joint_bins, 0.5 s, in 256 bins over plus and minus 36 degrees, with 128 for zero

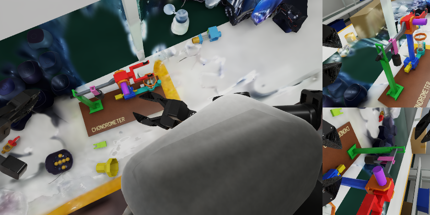R joints -15 -50 66 -134 -36 23 -24, 317 57 154, 59 69 -41, 77 -64 3, 53. L joints 41 68 42 -110 -37 -46 -22, 419 326 270, 58 -55 -60, -20 61 -76, 26. Camera 145 34 873, 19 -7 -98, -34 -94 0

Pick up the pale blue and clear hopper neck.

100 90 105 113 84 168 158 146 128 128 128 128 128 128 128 74
